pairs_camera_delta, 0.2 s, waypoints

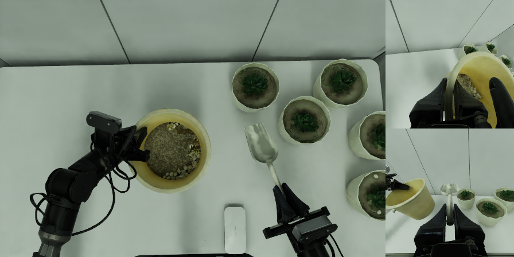R 189 133 816, -35 -84 41, 93 -26 25, 11. L -121 6 872, 48 -44 76, 87 27 -40, 12. Camera 1146, 0 -16 -99

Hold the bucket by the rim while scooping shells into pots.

R: position x=+31 y=-9 z=+15 rotation rx=+1.1 ry=+1.3 rz=+5.5 grip=-11 | L: position x=-1 y=+0 z=+3 rotation rx=-2.4 ry=+3.9 rz=-0.7 grip=-12
